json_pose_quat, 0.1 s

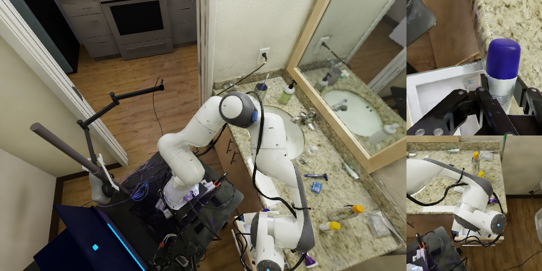R 432 106 60, -10 58 -81, 69 62 37, 35. Camera 296 -186 996, -35 39 -85, 74 67 0
{"arm": {"position": [0.432, 0.106, 0.060], "rotation": [0.159, -0.341, -0.887, -0.268], "gripper": 0.035}}

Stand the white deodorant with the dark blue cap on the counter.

{"arm": {"position": [0.423, 0.134, 0.084], "rotation": [0.271, -0.369, -0.834, -0.309], "gripper": 0.000}}
